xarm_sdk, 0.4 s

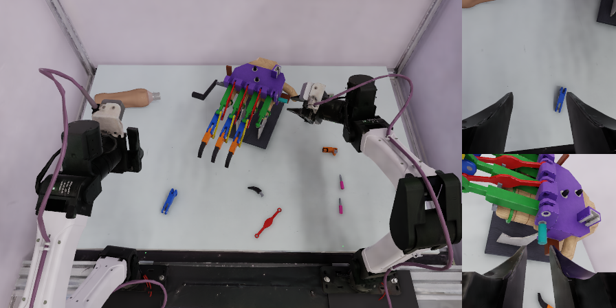R 418 -131 224, 45 87 -22, 82 -29 50, 25. L 242 284 268, 83 -10 -55, -11 -99 1, 62. Camera -174 18 958, 51 2 -86, 2 -100 -1
right.set_servo_cartesian([417.9, -131.1, 224.5, 114.4, -57.1, 131.9])
right.set_gripper_position(248)
left.set_servo_cartesian([241.5, 284.1, 267.9, 178.6, -56.4, -4.9])
left.set_gripper_position(609)

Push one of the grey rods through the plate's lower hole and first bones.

right.set_servo_cartesian([434.7, -113.6, 221.8, 115.3, -57.0, 129.5])
right.set_gripper_position(254)
left.set_servo_cartesian([241.6, 284.1, 267.8, 178.6, -56.5, -4.9])
left.set_gripper_position(617)
